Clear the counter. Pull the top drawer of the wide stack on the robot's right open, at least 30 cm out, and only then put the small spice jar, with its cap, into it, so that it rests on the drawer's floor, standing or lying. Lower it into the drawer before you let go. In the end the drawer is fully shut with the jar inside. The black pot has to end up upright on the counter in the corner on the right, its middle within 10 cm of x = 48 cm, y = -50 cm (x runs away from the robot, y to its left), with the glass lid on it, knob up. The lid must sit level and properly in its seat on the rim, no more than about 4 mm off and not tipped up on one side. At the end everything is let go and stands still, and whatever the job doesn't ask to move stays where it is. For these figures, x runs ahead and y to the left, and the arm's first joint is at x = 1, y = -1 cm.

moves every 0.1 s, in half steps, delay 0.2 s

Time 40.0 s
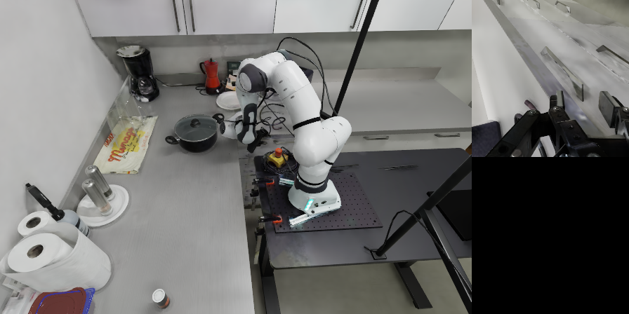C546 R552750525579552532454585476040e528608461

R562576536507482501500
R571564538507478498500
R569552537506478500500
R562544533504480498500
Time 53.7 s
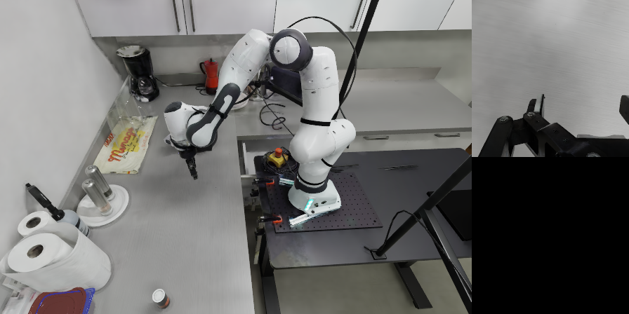C546 R451712423512599494527491404078e538577434

R394518282500486494500e380576427
R412524274503486494500e386578411
R433528272505488494500e396580398
R452534273505488494500e408580388
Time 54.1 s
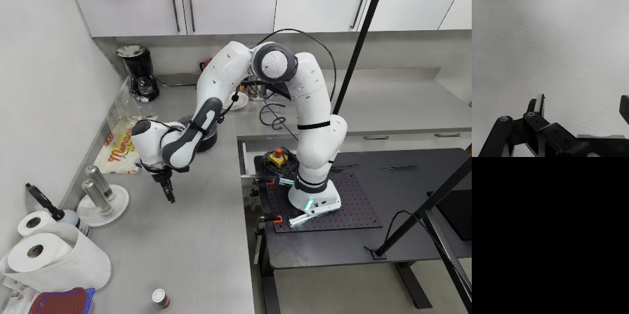C546 R433709388512599496539491408078e524583424

R472538280508488494500e423580380
R485540293510490495500e437578376
R500542306511492497500e450576377
R510544324511492497500e461574383
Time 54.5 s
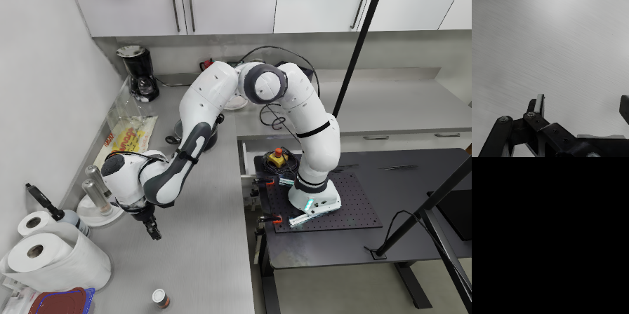C546 R428707350512599499548493413078e513590407

R517544347511494500500e472570392
R516544373511496500500e481564406
R515544402510498501500e486558421
R507544433510500501500e486552438
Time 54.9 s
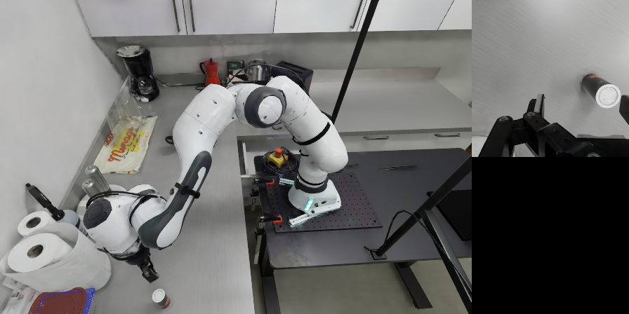C546 R433708318512599503555496417078e510597389

R497544468508502500500e487544458
R489544498508504500500e486536476
R481542518507506498500
R481542526507508498500
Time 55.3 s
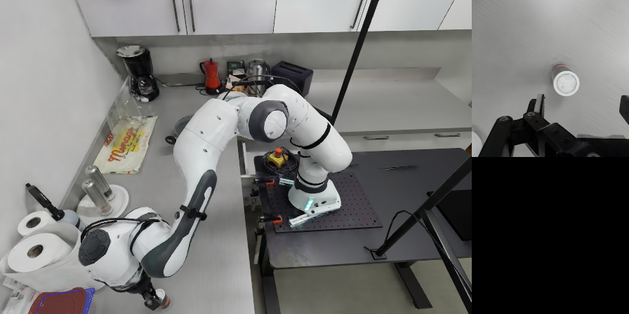C546 R437708304511599505559498419078e510600380

R483542528507508498500
R487542523507506498500
R488540522507506498500
R489536517506506500500
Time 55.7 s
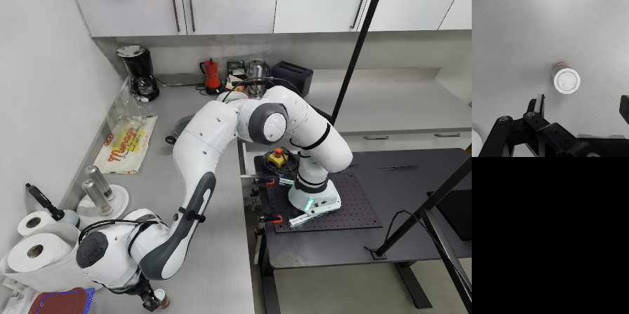C546 R436708304511599506558498419078e510602379

R492526512
R493512505
R494500500
R497494497
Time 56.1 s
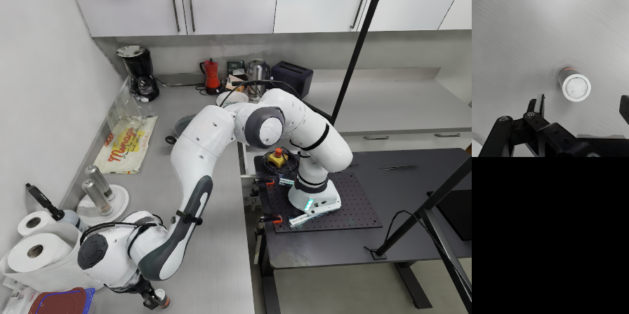C546 R435713306513599507556499417078e508604379

R500492500
R503496503
R503498506
R503498506
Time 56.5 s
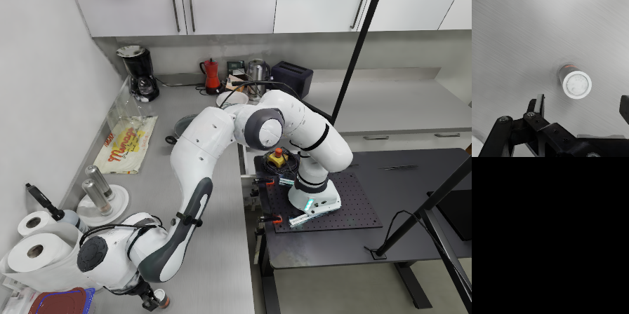C546 R435713306512599508556500417078e508605379

R503498506
R503498506
R503498506
R503496506
R504496504
R504498504
R504498504
R504500504
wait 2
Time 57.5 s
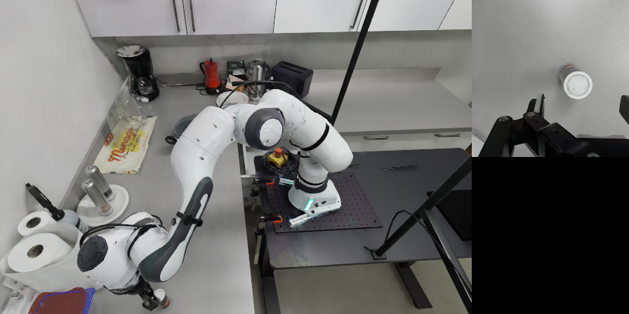C546 R435713306511599508556500417078e508605379

hold
hold
hold
R498500496
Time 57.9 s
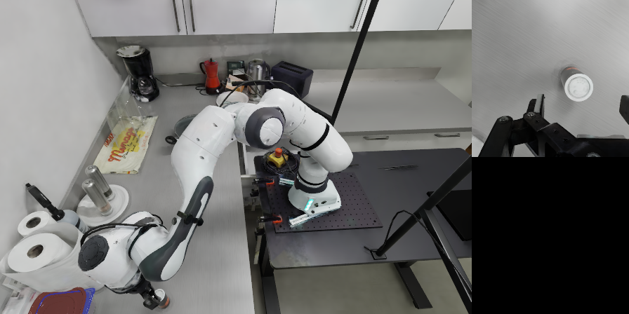C546 R435713307512599509556501417078e509604379

R498500496
R500526494
R503550494
R501580493
R498602490
R494600489
R492598485497500503494
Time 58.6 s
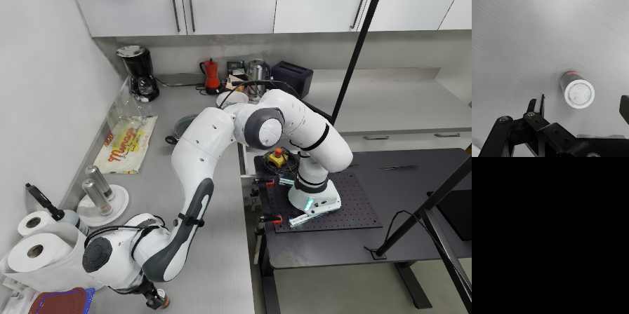C546 R436718307512599509556500417078e508605379

R492592482497500503494
R491576481499502504495
R488564481
R485544481499502504478
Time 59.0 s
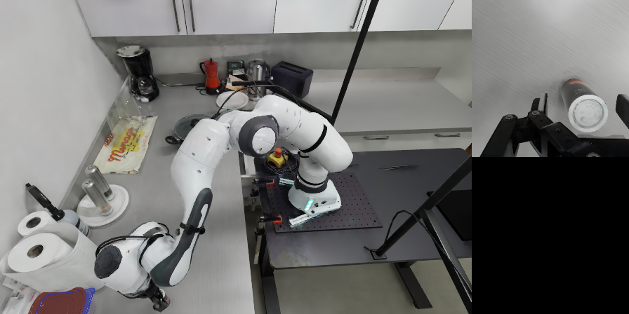C546 R438730308513599508557499418072e505611378

R482528481499502504478
R481518482499502504480
R478514482499502504490
R481514482
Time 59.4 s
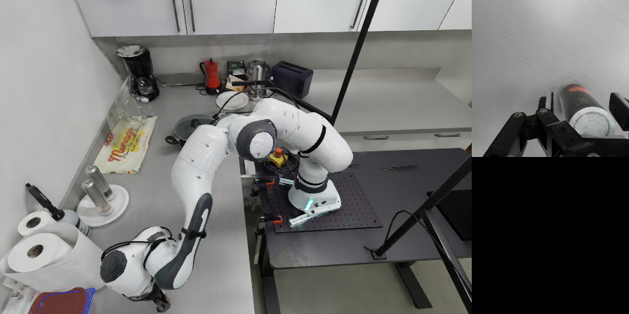C546 R438735308513599508557499418056e505614377

R481516482
R484516485
R488514489
R493510493
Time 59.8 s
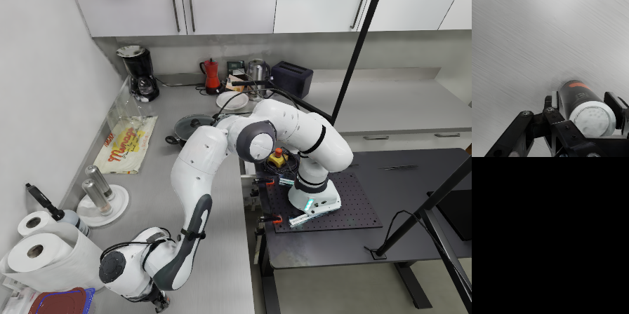C546 R437736307512599508556499417050e504615377

R494502497
R497498500
R500494503
R503496503500500500460
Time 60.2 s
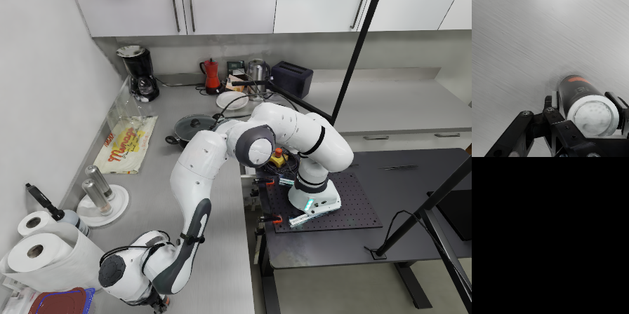C546 R436738305512599507556500417050e504617376

R506496503501500499460
R506496503501500499460
R506496503501500499460
R506496503501500499460
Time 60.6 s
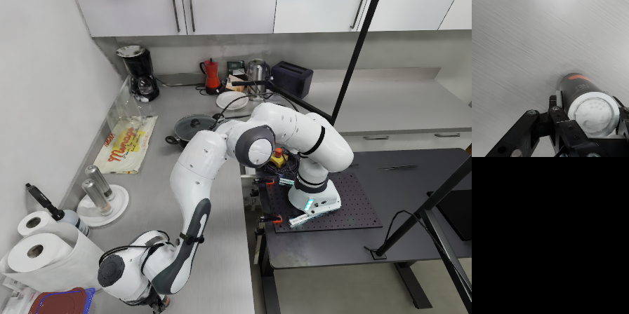C546 R435738305511599507556500417041e504617376

R506496503501500499460
R506496503
R506496503
R506496503
R504496504
R506474505
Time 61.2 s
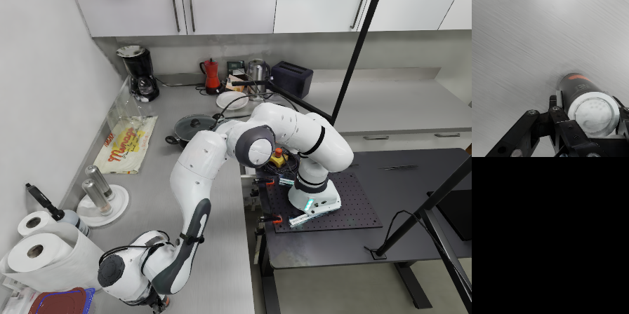C546 R435738305511599507556500417041e504617376

R506450505
R507408510
R515374514
R525352526
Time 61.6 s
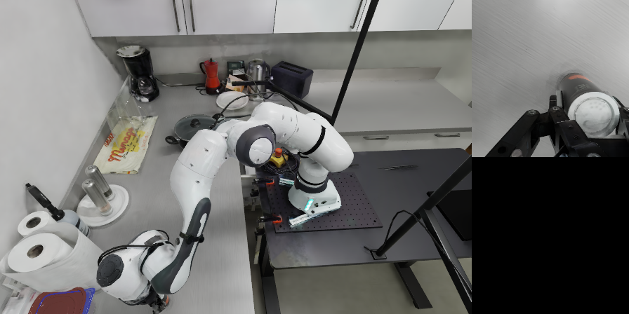C546 R435735305511599508556501417041e505615376

R536344541
R545348555
R551354563
R555360567
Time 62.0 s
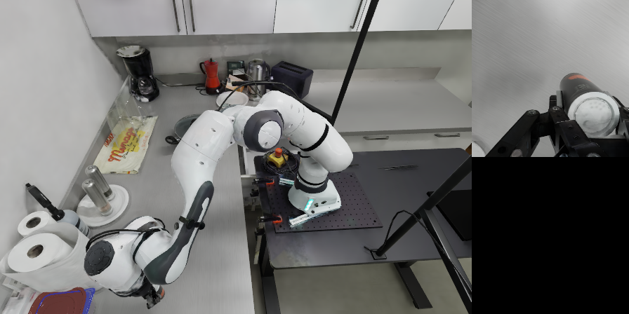C546 R435715307510599509556502417041e509604379

R556362569497496497490
R546402551497496497490
R535442535497494497490
R525480517496494496490
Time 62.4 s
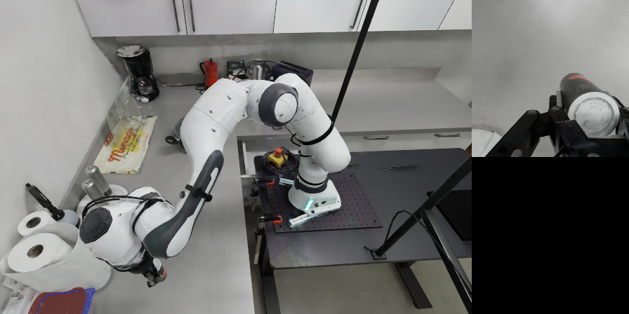C546 R440694315510599509554502416041e516590386

R519500506494496495490
R513506501494496495490
R507502498493496496490
R503498497494496497490
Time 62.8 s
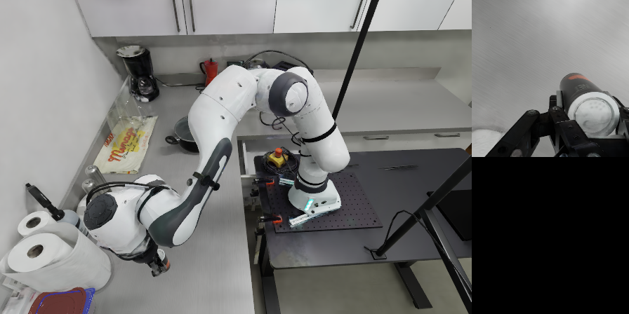C546 R443689319510599511555503417041e521585388

R498496496494498500490
R497496494
R497498494
R498500496
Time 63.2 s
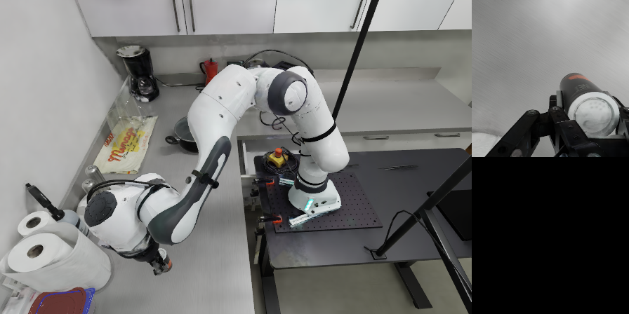C546 R444690319512599509556500417041e521584389

hold
hold
hold
hold
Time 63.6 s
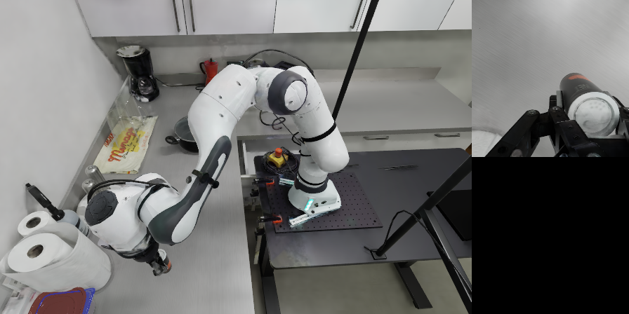C546 R444690318512599508556500417041e521584389

hold
R495502509e497500503
R483506533500504500490e496500513
R463514572501506501490e494500527
R442524618501508501490e492498544
R427534667503510503490e490498561
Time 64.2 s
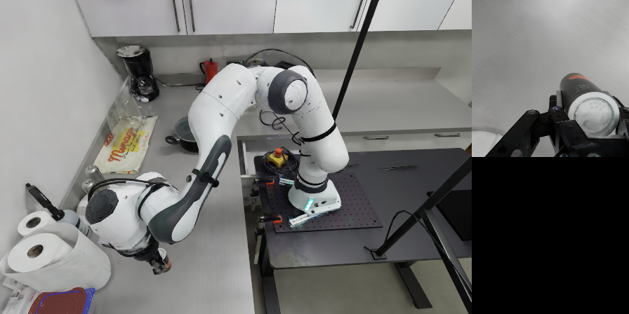C546 R443690320511599507556500417041e521584391

R421542713504512504490e492496577
R424550753506512505490e498496591
R438554788507514504490e505494600
R463540711507508504490e507494572
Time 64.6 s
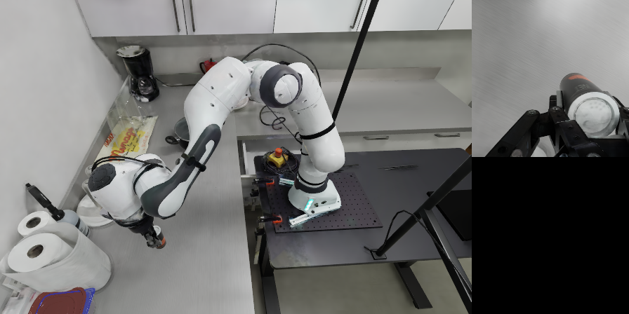C546 R433694344512599506550500413041e520584399

R481540727507510504490e514492576
R501544749509510502490e524490583
R526550805509514502490e538488598
R526538737509510502490e531490575
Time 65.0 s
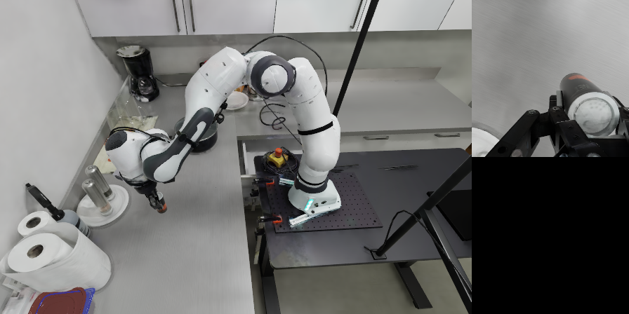C546 R426702382512599506542501409041e521583414

R552542756507510501490e541490582
R582546761507510501490e551490583
R568532691507506501490e542490558
R599538720506510500490e555490567
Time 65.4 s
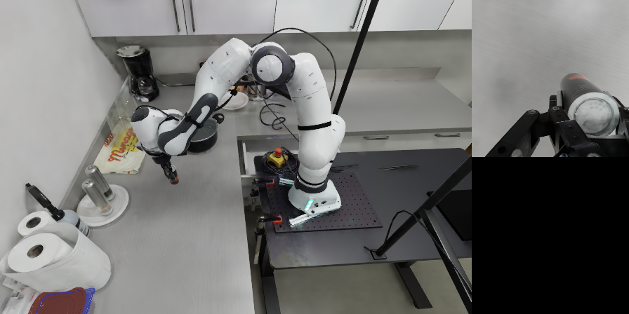C546 R431709424512599507534502406041e526582427

R632540731506510500490e568490571
R606528674506506500490e553492552
R638534690504508498490e566490555
R666536686503510500490e576490554
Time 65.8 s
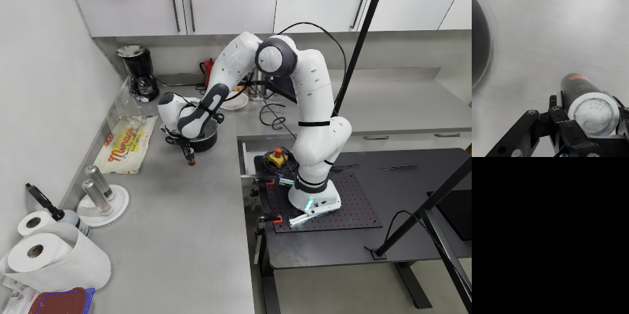C546 R447715458513599507526503404041e534581438

R701540692501512499490e591490554
R655528638503508500490e571492538
R666528624501508499490e573492533
R670526602501506499490e575492525
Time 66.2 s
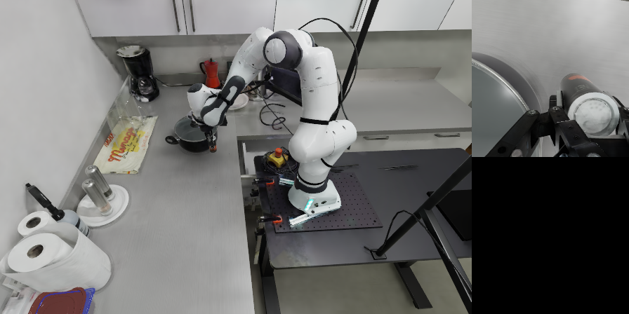C546 R473721487514599505518502402041e545580447

R688526595500508500490e581490521
R699526589501508501490e587490518
R688524571501508501490e583490514
R663520547501506501490e571492506
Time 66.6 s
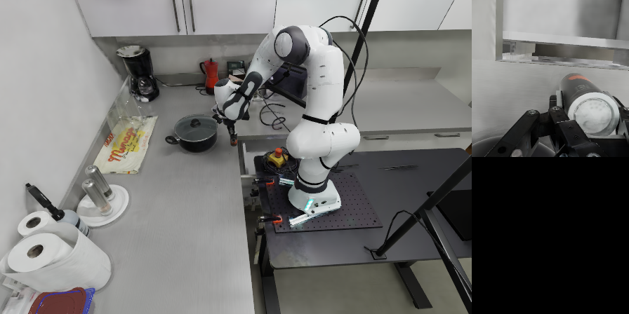C546 R501726503515599502511500401041e558579453

R627514530501504501490e555494502
R591508519e540494498
R554502512e524496498
R523496510e511496497
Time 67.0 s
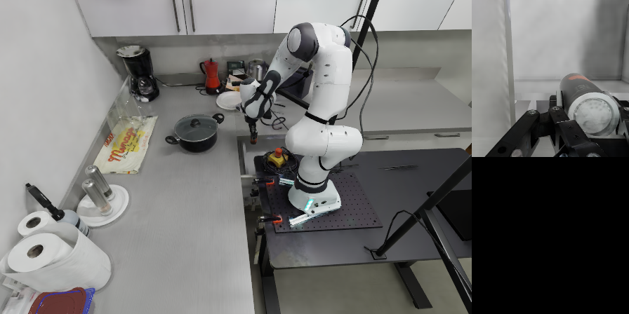C546 R527730510513599499504499400041e569578454

R505494510504494498490
R495494512504494498490
R492494512503494500490
R492494512503494500490
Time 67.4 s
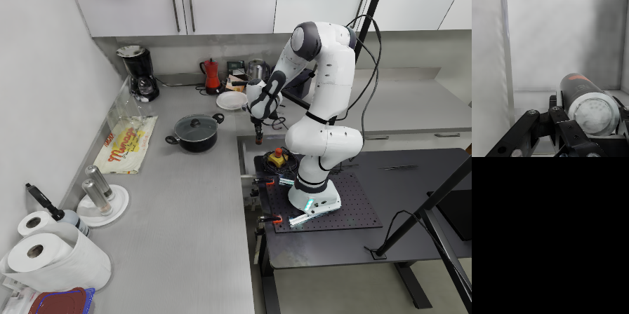C546 R533731510513599499503498400041e572578454

R493496510
R496496510
R498498509
R498500509
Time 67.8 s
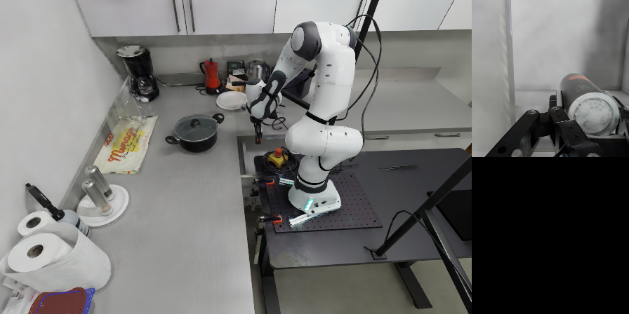C546 R532730511513599500505499400041e572577454

R499502507
R499502504
R499504501
R500504500
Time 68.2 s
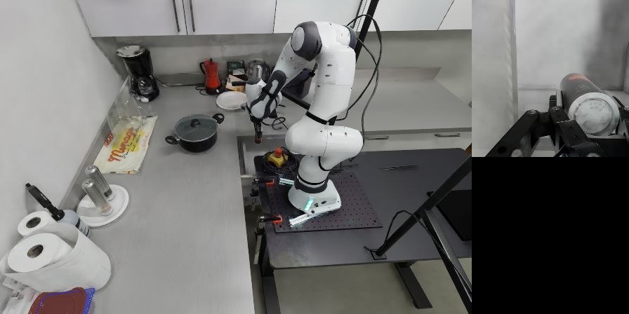C546 R532730512513599501506500400041e572577454

R499504499
R499504499
R499504499
R500504500
R500504500
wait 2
R501526499
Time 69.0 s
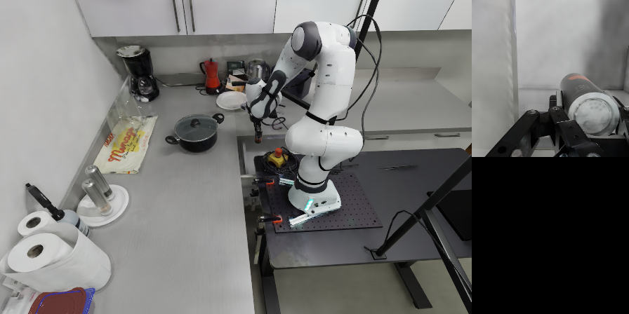C546 R532730512513599501506500400041e572578454

R501550499
R503578500
R499598501
R492610503
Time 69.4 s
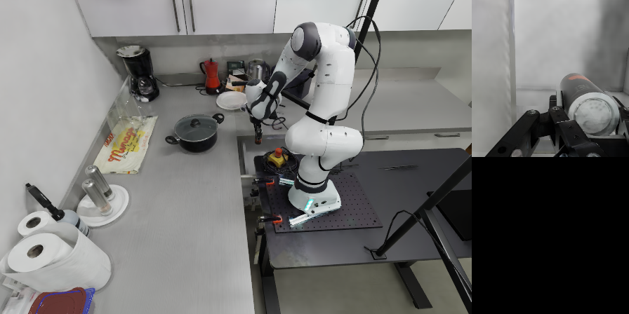C546 R532733512514599500507499400041e572580456

R487614505
R486612506
R488610508
R489580509
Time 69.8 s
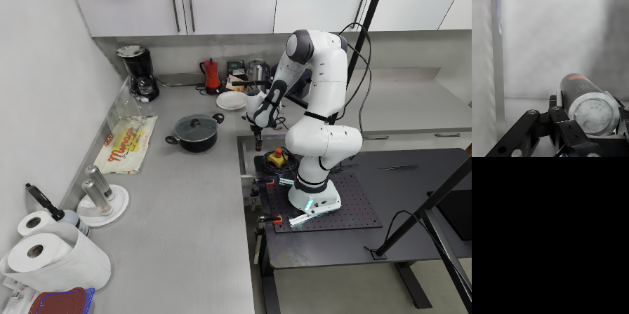C546 R533747511514599499507498400041e571589466

R492580509
R492582509
R493588510506504500490
R493598507
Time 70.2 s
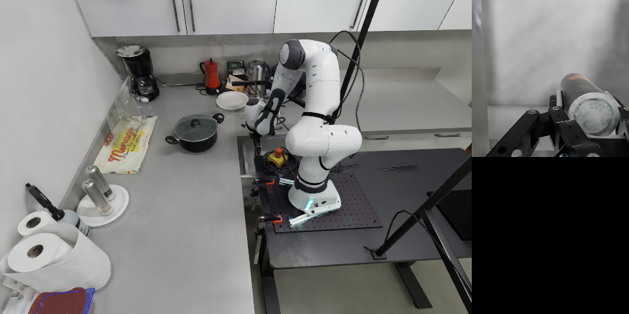C546 R533760511514599498507497400041e567599473

R490604507
R490578507
R492566509
R493556510
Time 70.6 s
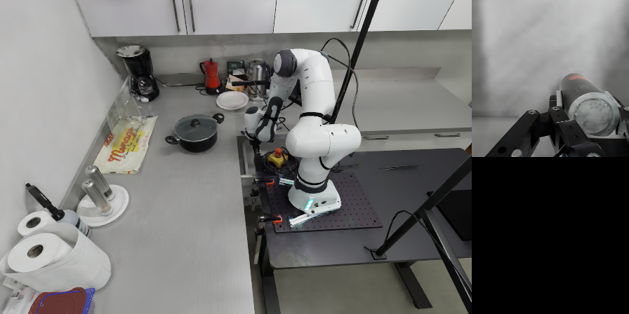C546 R533773511515599498506498400041e564609478

R495546512
R496538510
R496526507
R496514507
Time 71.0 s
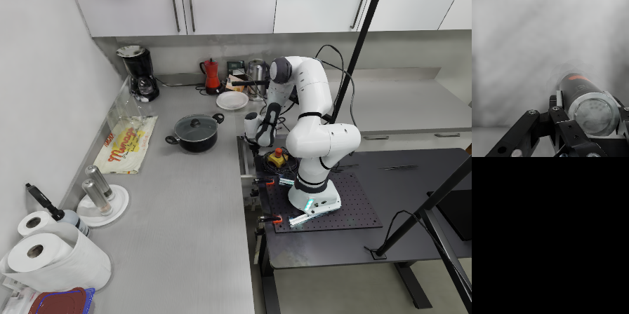C546 R533782511515599498506497400041e561616481

R496504507504500501518
R497500506504500501518
R496498504504500501518
R497498503504500501512
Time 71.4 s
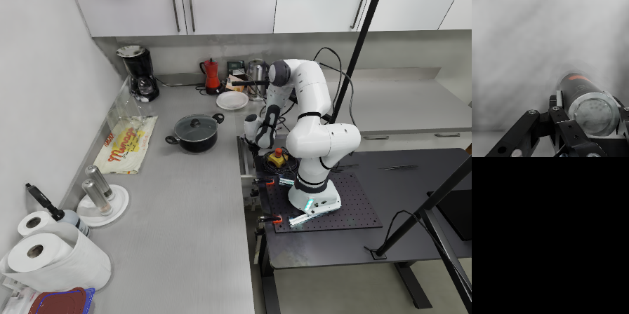C546 R532784511514599498506498400043e560619482

hold
hold
hold
R501496499
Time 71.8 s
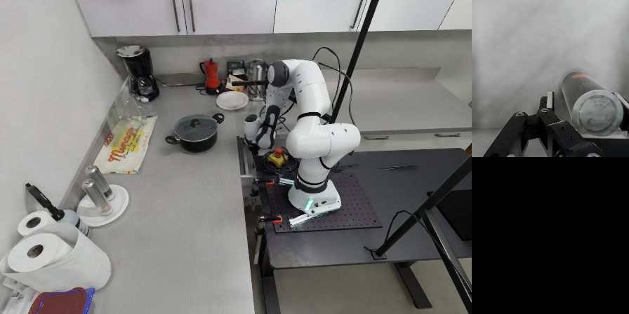C546 R532784512514599500506499400058e559619481

R503496500
R504496498
R501496499
R501496499
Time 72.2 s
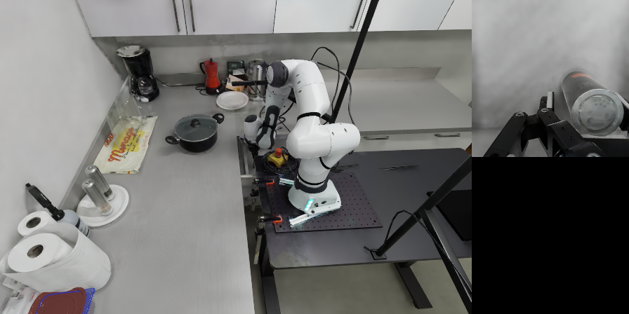C546 R532784512514599501506500400058e559619481

R500472497
R498450496
R495410490
R491376483
R480354468494502495472
R474346454491502489472
R464346442488500483460
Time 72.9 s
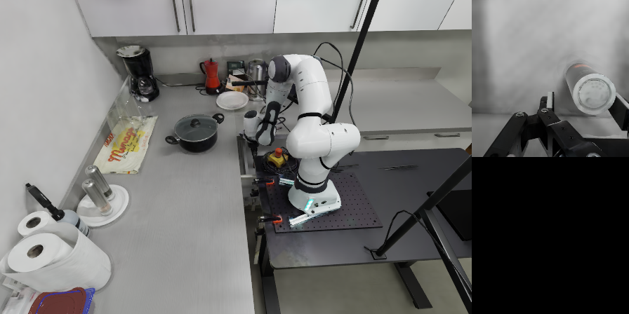C546 R529775513512599503506502400057e559611478

R456352432488500481460
R474394440490498485463
R494434456491498489472
R514470470493498493481
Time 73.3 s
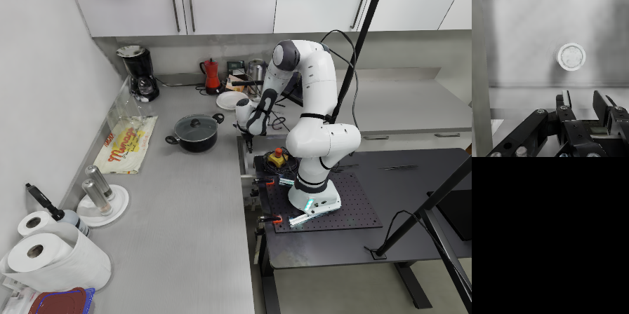C546 R521755509517599501504500400023e561596470

R520492478491500495491
R516498482490500496500
R514498488493500496500
R510496493494500497500
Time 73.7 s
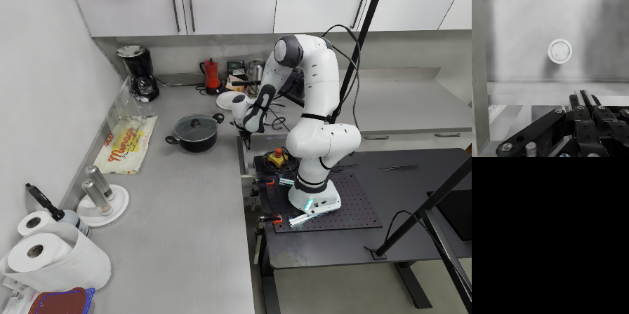C546 R520750505519598500505499400000e560591466

R503496494
R498494496
R497496497
R499496499
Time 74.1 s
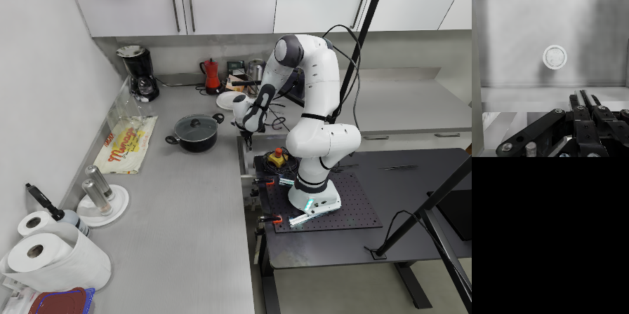C546 R522750504521598497504497400000e561591466

hold
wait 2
R495504470497500500500e497498497
R483516392489502498500e486494492
R479526293479504497500e471490484
